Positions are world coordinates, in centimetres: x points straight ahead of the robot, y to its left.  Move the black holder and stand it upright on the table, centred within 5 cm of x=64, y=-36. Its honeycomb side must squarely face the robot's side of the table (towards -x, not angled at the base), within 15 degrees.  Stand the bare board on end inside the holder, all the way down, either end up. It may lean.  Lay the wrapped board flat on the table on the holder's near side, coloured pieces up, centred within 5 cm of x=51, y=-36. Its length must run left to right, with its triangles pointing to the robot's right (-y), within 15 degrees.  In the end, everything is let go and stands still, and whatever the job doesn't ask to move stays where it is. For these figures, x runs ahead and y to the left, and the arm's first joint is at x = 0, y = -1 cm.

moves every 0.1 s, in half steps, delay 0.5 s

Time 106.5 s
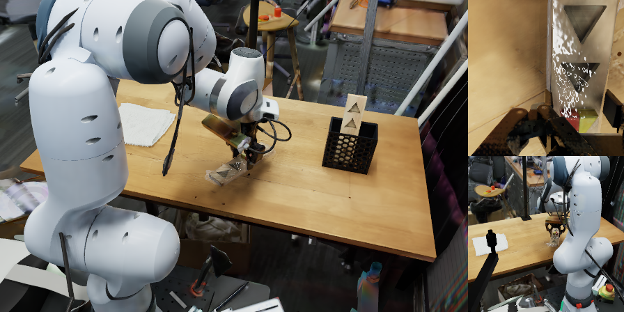C542 R510694452499600500440500580054e460558372

R547490434500558497490
R551492436500558497490
R561492442499556498490
R569492449499556498490
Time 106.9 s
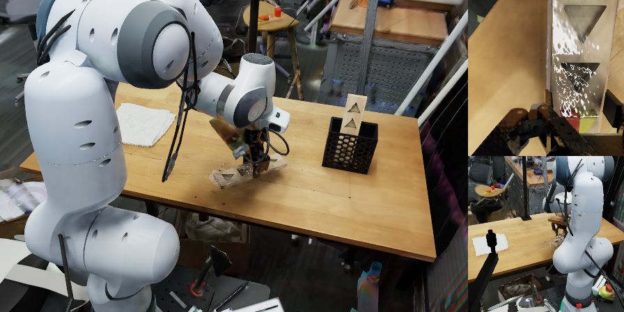C542 R516694446499600500461500592054e461557370

R578494462499548498490
R585496477499540498490
R590500494498530501490
R591504504497524503490
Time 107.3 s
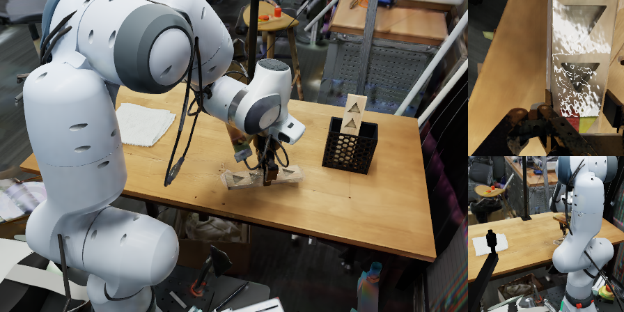C542 R525693438499600500488500599054e462557368

R592506508494520502490
R593506509493516504490
R594508508494514505490
R594508508494514505490
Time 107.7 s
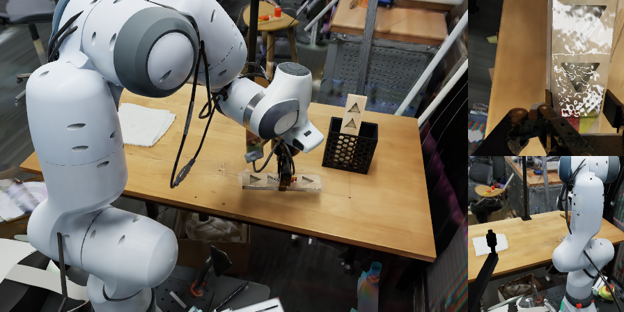C542 R538692434501600502509498600054e465558369

R594514508494512505490
R588518506495510504490
R566518505495508504490
R547528503495506504490
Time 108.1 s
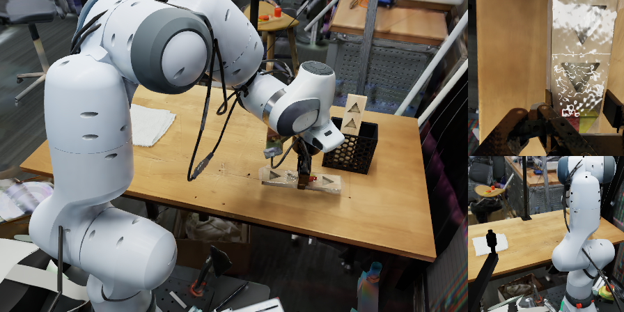C542 R553692437502600502519497598054e471563377

R530534502494504505490
R520534502495504507490
R514532501497502505490
R510522500497502505490
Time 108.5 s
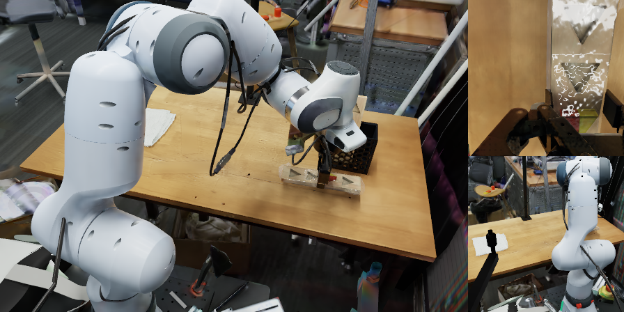C542 R565693438502600502524497597054e476567382

R503518497
R499514498
R496516498
R495514497
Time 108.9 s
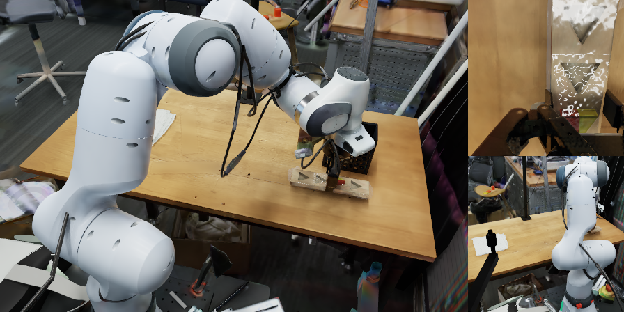C542 R570699438502600501526499597054e479572387

R495514497
R497512497
R499508498
R499504498
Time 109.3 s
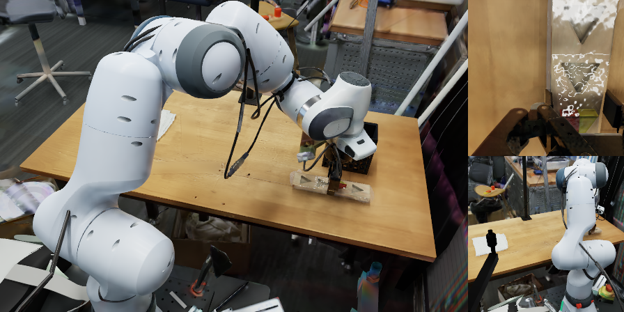C542 R571701439501600500526499596054e481574389

hold
R497502497
R497502497
R497502497
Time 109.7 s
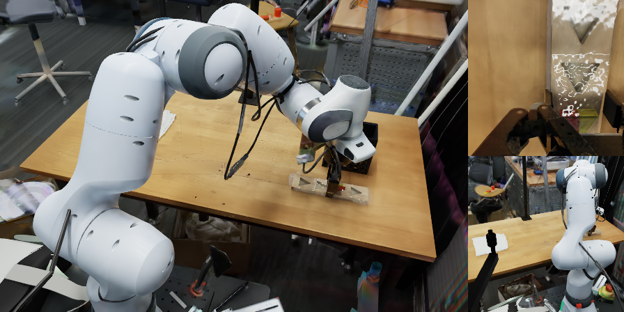C542 R570703438500600500526500596054e481575390

R497502497
R497502497
R497502497
R497502497
R497502497
R497502497
R497502497
R497502497
R497502497
R497502497498500501525
R497500497498500501525
R497500497498500501525
R499498498500500500518
R500480503502500499509
R501464504
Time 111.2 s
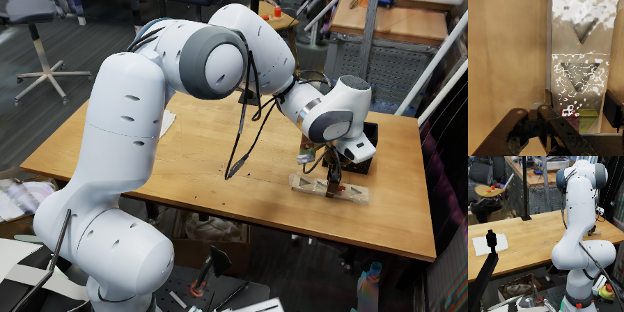C542 R570703439500600500526500596054e482575390

R501432504
R498402501
R497378497
R494366492
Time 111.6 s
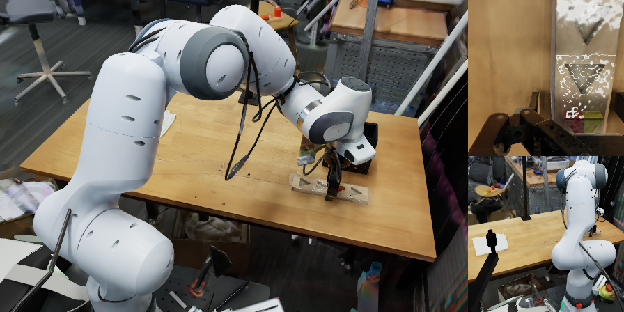C542 R570704438499600499527501596079e482575390

R491384492
R488408492
R489444493
R492470491495504497500
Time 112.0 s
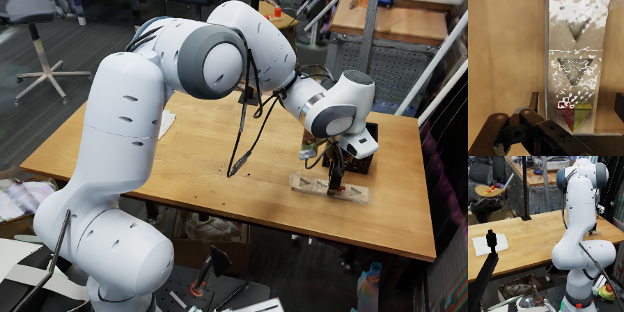C542 R571696439499600501526499597079e480573387

R494484492495504497500
R495490491495504497500
R496490493495504497500
R496490493495504497500
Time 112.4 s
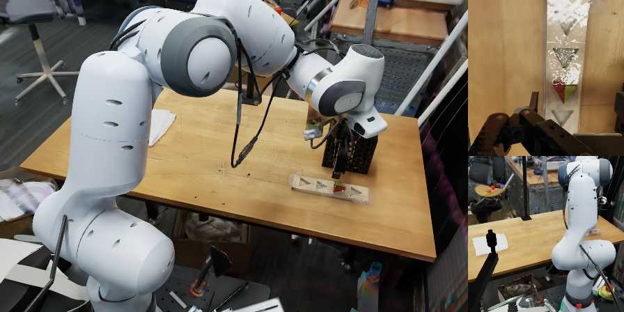C542 R571682439499600502525498597079e477568382

R495490494
R495492497
R495492497
R496496495
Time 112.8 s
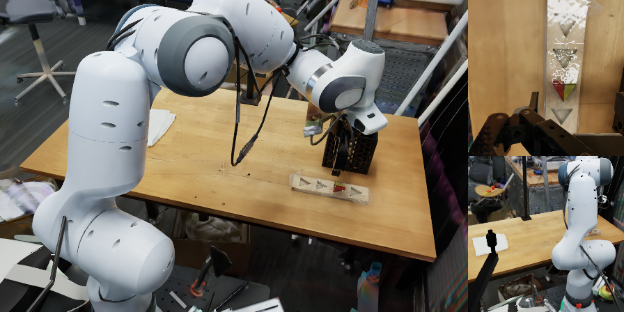C542 R571681439499600502525499597079e477567381

R496498495
R497500497
R496502498
hold
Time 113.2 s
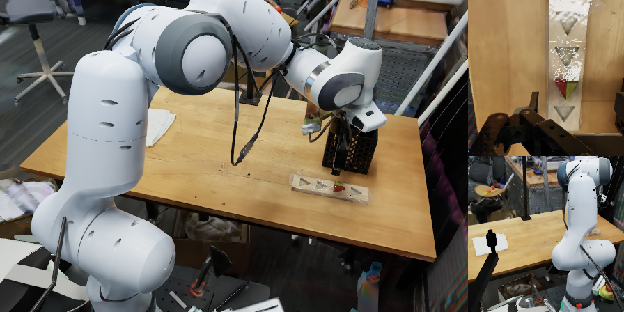C542 R571680439500600499527500596079e476567382

hold
hold
hold
hold
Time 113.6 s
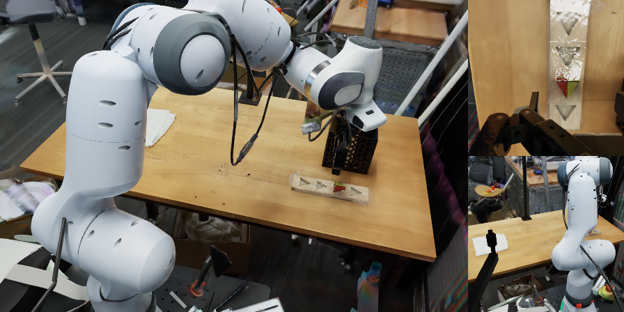C542 R570680438500600500527500596079e476567381

hold
hold
hold
hold
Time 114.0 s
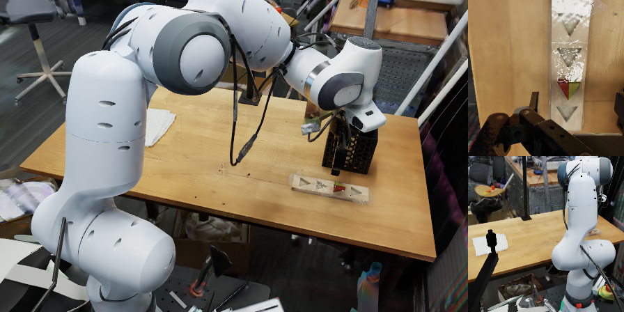C542 R570680438500600499527501596079e475566381

hold
hold
hold
hold
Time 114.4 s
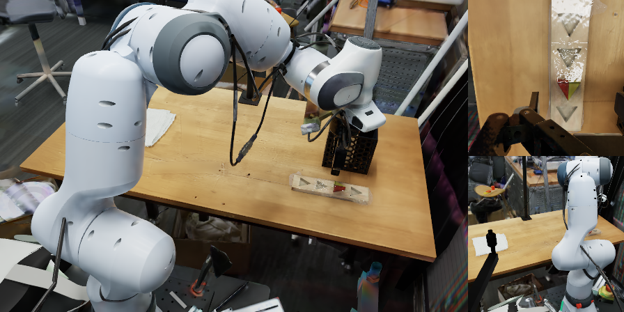C542 R570680438500600499527501596079e475566381

hold
hold
hold
hold
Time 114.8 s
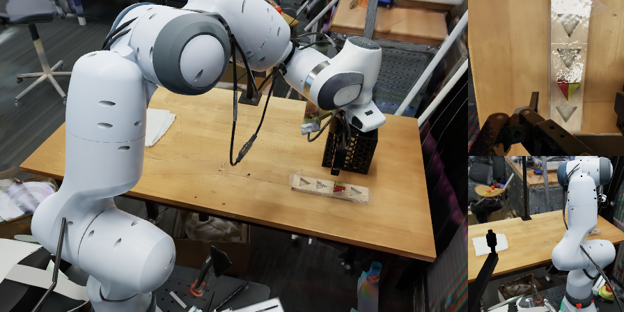C542 R570680438500600500527501596079e475566381

done
